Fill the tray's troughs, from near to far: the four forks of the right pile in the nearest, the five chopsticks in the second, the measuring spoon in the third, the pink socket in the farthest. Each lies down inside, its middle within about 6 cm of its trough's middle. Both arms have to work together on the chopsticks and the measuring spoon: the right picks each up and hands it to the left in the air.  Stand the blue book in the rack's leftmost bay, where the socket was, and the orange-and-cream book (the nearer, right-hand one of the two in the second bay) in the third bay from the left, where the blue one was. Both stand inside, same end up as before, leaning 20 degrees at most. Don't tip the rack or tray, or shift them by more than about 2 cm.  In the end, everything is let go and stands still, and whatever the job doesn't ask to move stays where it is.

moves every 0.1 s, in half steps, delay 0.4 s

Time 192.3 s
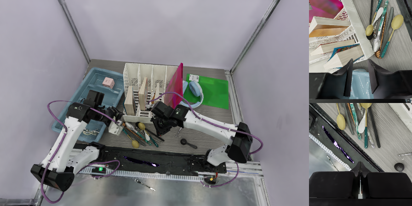C559 R504704328458590511573526563000 L465686339571570510455556431032

R456454489495476514500 L509504505501498493500
R460454487495480514500 L509506508500498494500
R463458487495482514500 L507506507500498494500
R466458487495482514500 L507506507500498494500
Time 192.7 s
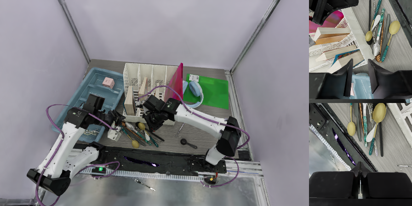C559 R497701330456589506564528571000 L467686335573568508453559434032

R464458489495484514500 L507504507
R464458489495484514500 L506500505
R468460484495486514500 L503498503
R474462484495488514500
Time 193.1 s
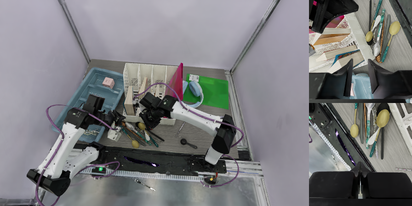C559 R494699331455589503560528575000 L467686336574567508454559433032

R478464482495490514500
R480464484495490514500
R477464484496490516500
R477464484496490516500
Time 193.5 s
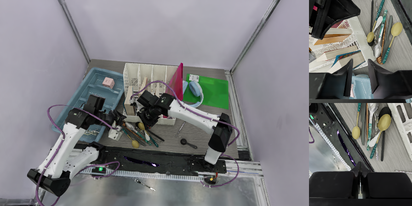C559 R492698332455589501558529576000 L468686337575565509456560433032

R480468487498492514500
R485476489498494509500
R493486490497496506500
R497492494
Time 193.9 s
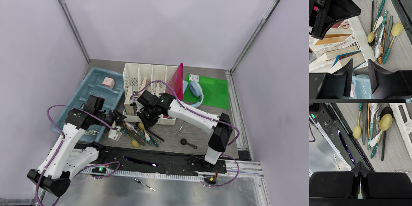C559 R491697331453588499556531577000 L468686336575565509456560433032

R501500496
hold
hold
hold
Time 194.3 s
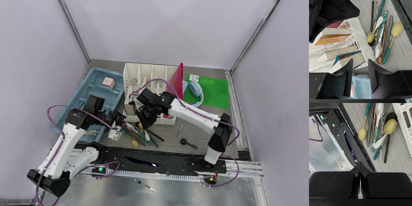C559 R489694330449586497553534578000 L468686336575565509456560433032

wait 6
R525512485501516493514
R547520470499530486506
R568526459499544483506
R569516463504554484500
R571518473507562487505
